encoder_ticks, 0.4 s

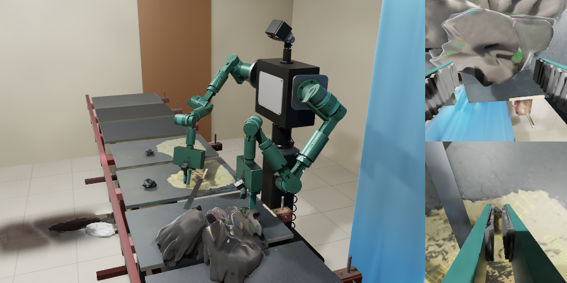R joints -39 102 58 -43 18 78 2, 475 18 27, 17 17 -97, 70 -72 0, 9. L joints 50 71 -83 -109 -36 143 -37, 358 462 127, 0 -1 -100, -4 -100 1, 80. Camera 949 1673 863, -32 -88 -34, -94 35 0
1604,3213,2707,1555,2251,2939,2067,9,2619,2856,1108,811,1641,3674,1631,80

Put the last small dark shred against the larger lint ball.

1609,3211,2707,1543,2255,2953,2070,3,2619,2856,1108,811,1641,3674,1631,80
